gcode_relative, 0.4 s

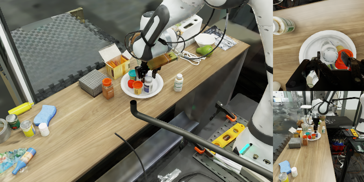R 552 15 83, 0 0 -100, 18 98 0, 54. Camera -88 680 912, 52 -48 -70, -68 -73 0

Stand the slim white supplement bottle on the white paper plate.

G91 G1 X-24.6 Y-30.5 Z35.3 A0.0 B0.0 C0.0 S53.4
